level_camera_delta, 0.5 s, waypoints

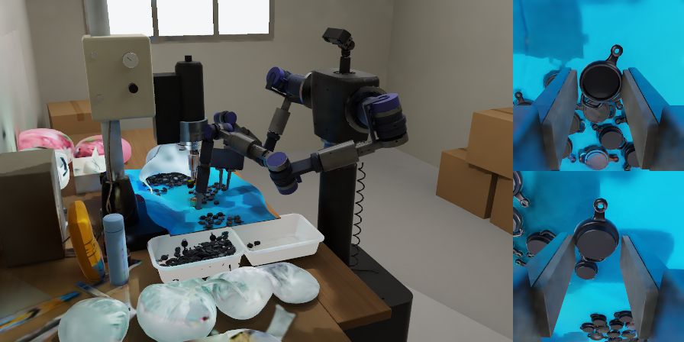R -146 782 1938, -10 94 -34, 97 1 -26, 25. L -234 770 1711, -18 98 -1, -8 0 100, 25. Camera 930, 0 34 94, 100 0 0

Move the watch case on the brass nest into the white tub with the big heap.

R500500500500500500489 L504478501500500501489
